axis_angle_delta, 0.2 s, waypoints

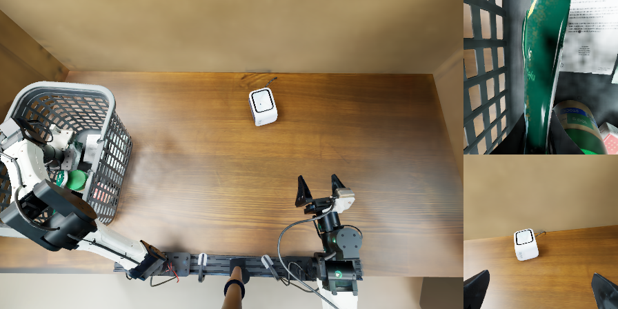R 245 -227 193, 99 13 -3, 12 -98 -18, 102. L 298 572 115, 13 19 -97, 0 -98 -19, 16. Camera 55 7 898, 35 2 -94, 3 -100 -1

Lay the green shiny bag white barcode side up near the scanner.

right position: 0.0 0.0 0.0
left position: 1.0 0.0 9.0; rotation: 0.59 -0.44 0.68 0.5; gripper: 0.1
